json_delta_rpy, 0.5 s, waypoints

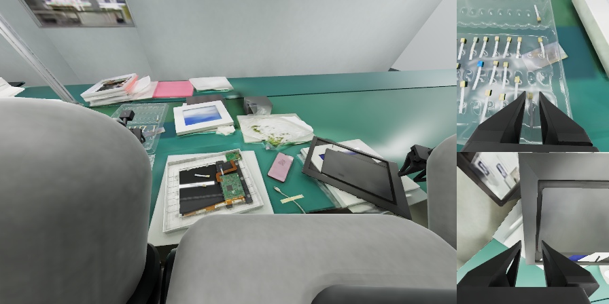R 301 -519 87, 2 -1 -100, 54 84 0, 35. L 543 471 29, 64 4 -76, 7 -100 1, 23. Base. Camera 62 60 447, 69 0 -72, 0 -100 0

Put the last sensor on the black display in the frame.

{"right": {"position": {"x": 0.0, "y": -0.1, "z": 0.0}, "rotation": {"roll": -0.1, "pitch": 0.0, "yaw": 0.0}}, "left": {"position": {"x": 0.7, "y": -0.9, "z": -8.7}, "rotation": {"roll": -0.2, "pitch": -0.2, "yaw": 0.1}, "grip": 0.27}, "base": {"forward": -0.1, "left": 0.0, "turn_left": 0.0}}
